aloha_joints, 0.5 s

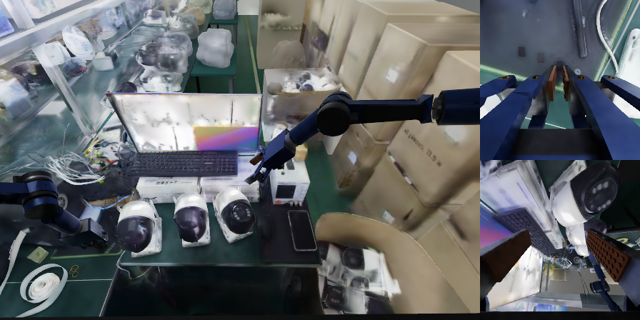R joints -3 55 -89 -76 -38 -16, 510 -39 265, 13 56 -81, -97 22 0, 73. L joints 40 27 -96 117 -40 103, 388 477 28, 19 7 -98, 34 -94 0, 10. Torso joints 168. Base. Camera 22 -2 803, 71 -1 -70, -1 -100 0
[0.699, 0.465, -1.675, 2.034, -0.695, 1.798, 0.13, -0.046, 0.955, -1.545, -1.321, -0.659, -0.285, 0.97, 0.168, 0.000, 0.000, 0.000]

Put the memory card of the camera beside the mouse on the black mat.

[0.699, 0.465, -1.675, 2.034, -0.693, 1.802, 0.32, -0.046, 0.955, -1.545, -1.321, -0.659, -0.285, 1.00, 0.168, 0.000, 0.000, 0.000]
